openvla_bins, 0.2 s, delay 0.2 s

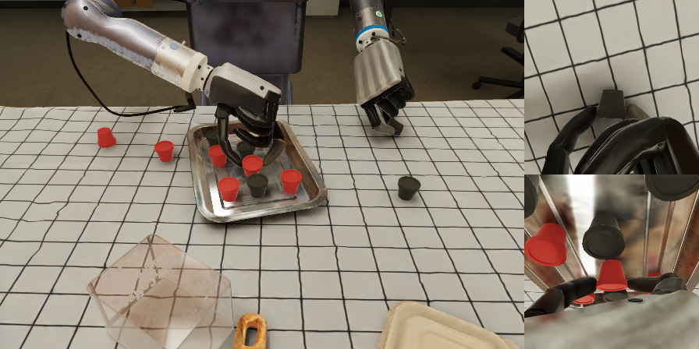R -15 -17 557, 4 99 14, 100 -5 8, 29, tips 1 96 117, -10 124 143, -23 81 103, -33 82 79, -50 83 72. L 231 -90 675, 16 80 57, -26 59 -76, 29, tips 15 93 117, 37 118 140, 35 78 87, 45 82 71, 57 85 57. Camera 362, 1 -79 -62

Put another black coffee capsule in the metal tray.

128 128 128 128 128 129 96 128 127 129 128 129 128 128 128 128 128 128 128 128 128 128 123 116 115 134 120 141 25 128 128 128 128 128 128 128 128 128 128 128 128 128 128 128
